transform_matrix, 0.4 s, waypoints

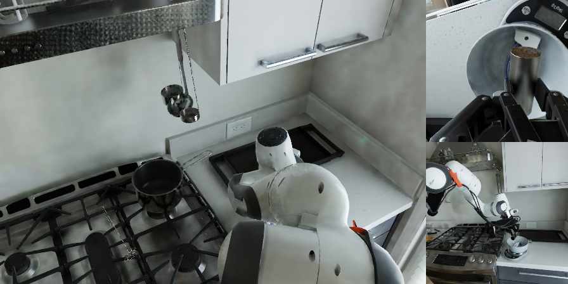R 657 -182 179, 20 -21 -96, -18 95 -24, 31. Camera -50 46 1035, 76 -3 -64, -4 -100 0
matrix: -0.964 -0.177 0.197 0.657 -0.218 0.954 -0.207 -0.182 -0.151 -0.243 -0.958 0.179; gripper: 0.031

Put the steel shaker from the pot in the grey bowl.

matrix: -0.974 -0.116 0.193 0.690 -0.153 0.970 -0.189 -0.217 -0.165 -0.214 -0.963 0.140; gripper: 0.000
